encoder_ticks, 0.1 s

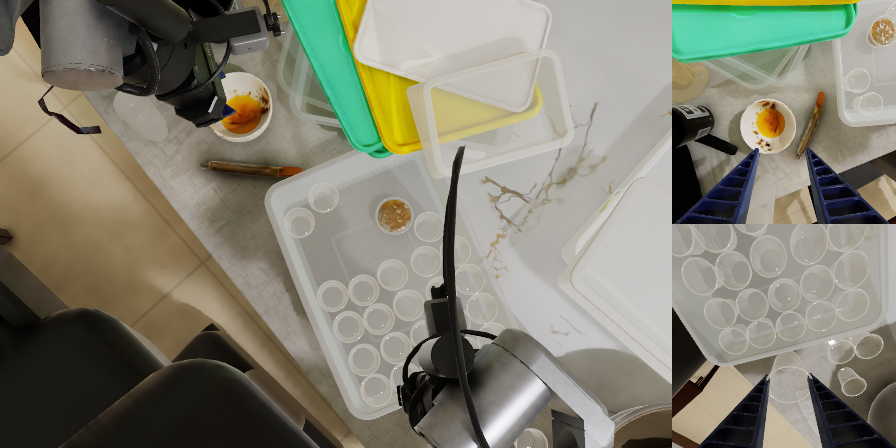R joints -68 -61 59 -135 -81 96 -51, 234 -162 132, 0 0 -100, 77 -64 0, 40. L joints -8 85 3 -131 82 78 76, 322 294 179, 29 -17 -94, -51 -86 0, 48. Camera 204 -4 965, 11 10 -99, 68 -74 0
1277,1357,2716,509,1129,3138,1464,40,1953,3011,2084,555,2978,2930,2908,48

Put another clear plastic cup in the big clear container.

1265,1379,2722,535,1126,3137,1456,37,1953,3011,2084,555,2978,2930,2908,47
